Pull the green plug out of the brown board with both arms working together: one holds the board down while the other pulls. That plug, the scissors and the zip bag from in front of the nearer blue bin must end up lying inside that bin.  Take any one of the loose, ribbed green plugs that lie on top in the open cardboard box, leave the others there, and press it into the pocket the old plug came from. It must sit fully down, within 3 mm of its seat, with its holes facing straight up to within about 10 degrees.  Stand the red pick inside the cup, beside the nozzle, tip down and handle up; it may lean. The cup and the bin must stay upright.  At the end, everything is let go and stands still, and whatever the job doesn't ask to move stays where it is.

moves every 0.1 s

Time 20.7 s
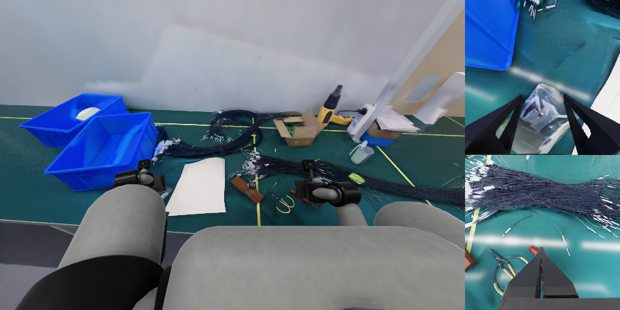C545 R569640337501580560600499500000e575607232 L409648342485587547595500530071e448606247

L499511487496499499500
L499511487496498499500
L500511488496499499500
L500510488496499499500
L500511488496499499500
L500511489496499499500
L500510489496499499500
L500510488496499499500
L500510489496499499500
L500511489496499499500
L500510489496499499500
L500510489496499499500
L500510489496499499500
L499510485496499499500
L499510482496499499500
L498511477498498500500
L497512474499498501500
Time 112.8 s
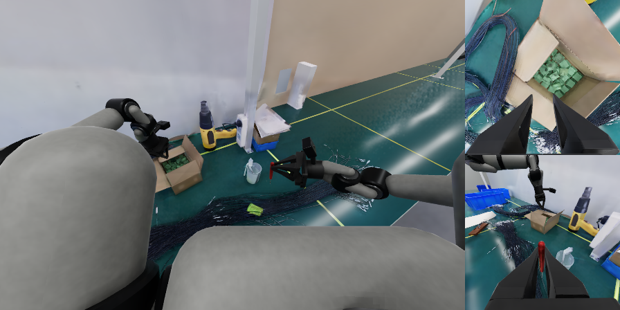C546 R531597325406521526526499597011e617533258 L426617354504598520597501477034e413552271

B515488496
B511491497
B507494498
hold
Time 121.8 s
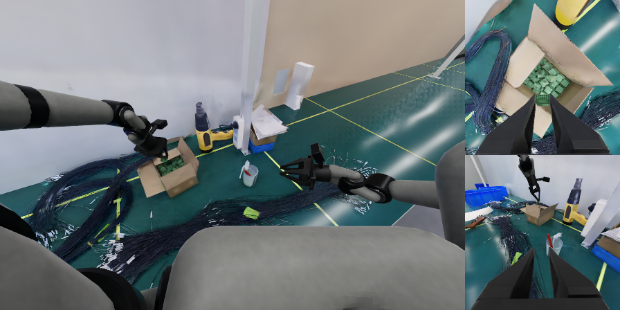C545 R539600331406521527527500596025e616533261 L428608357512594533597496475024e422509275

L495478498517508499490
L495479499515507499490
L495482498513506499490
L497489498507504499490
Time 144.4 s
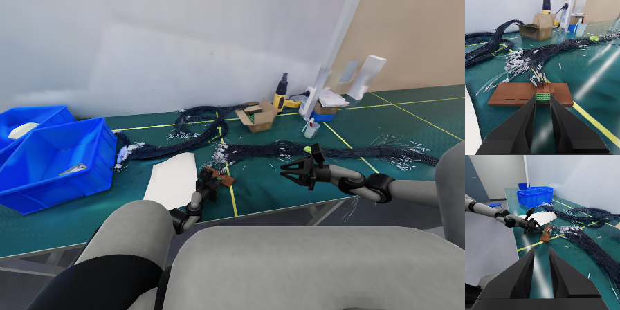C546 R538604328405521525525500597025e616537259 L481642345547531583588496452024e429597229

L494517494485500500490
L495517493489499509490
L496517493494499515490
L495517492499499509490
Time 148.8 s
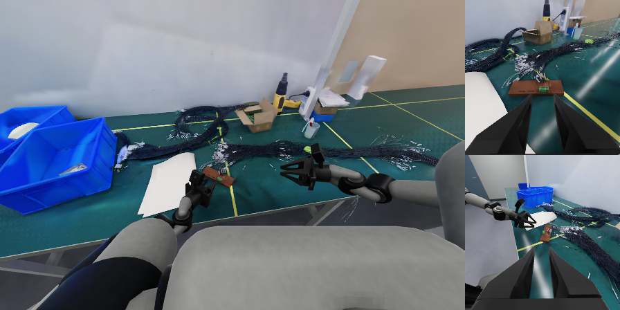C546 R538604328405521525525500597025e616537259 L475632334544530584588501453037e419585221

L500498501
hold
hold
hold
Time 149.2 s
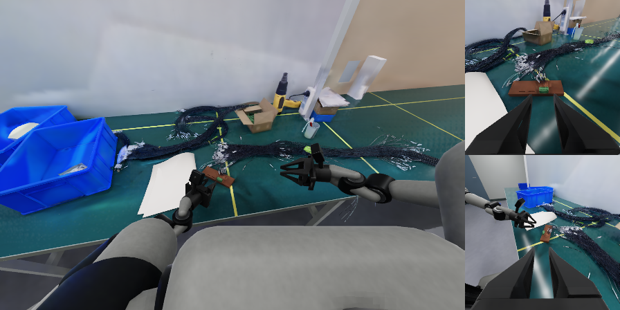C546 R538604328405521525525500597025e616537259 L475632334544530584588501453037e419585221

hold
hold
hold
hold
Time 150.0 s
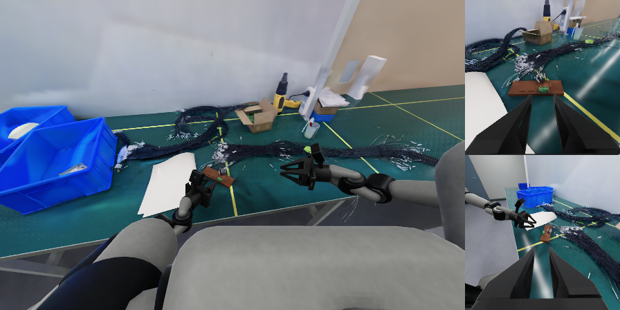C546 R538604328405521525525500597025e616537259 L475632334544530584588501453037e419585221

done
